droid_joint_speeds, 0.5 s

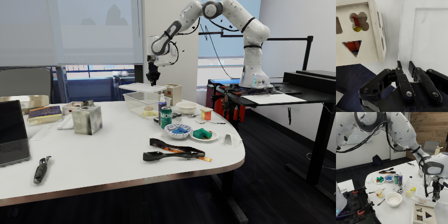R joints -13 49 -15 -92 16 138 17, 624 -296 164, 0 1 -100, 80 60 1, 22. Camera 854 1323 476, -20 -93 -31, -98 21 0

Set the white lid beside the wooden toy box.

[-0.09, -0.48, -0.13, -0.73, -0.02, 0.25, -0.30, 1.00]
